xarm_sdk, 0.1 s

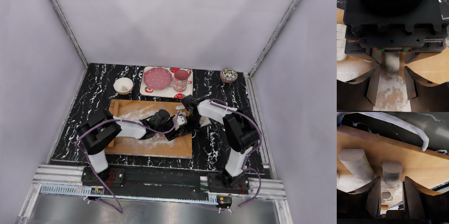R 249 -78 37, -6 13 -99, -94 -34 1, 44. L 241 -52 44, 27 -78 -57, -94 -33 0, 44. Camera -162 1 934, 51 0 -86, 4 -100 2
right.set_servo_cartesian([249.1, -77.6, 37.2, 179.3, 8.0, -70.1])
right.set_gripper_position(424)
left.set_servo_cartesian([241.5, -52.2, 44.4, 179.8, -55.3, -70.4])
left.set_gripper_position(427)

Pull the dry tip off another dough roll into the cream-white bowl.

right.set_servo_cartesian([250.7, -77.6, 31.5, 179.5, 8.0, -69.7])
right.set_gripper_position(430)
left.set_servo_cartesian([239.7, -49.6, 39.3, 179.9, -55.1, -70.6])
left.set_gripper_position(430)
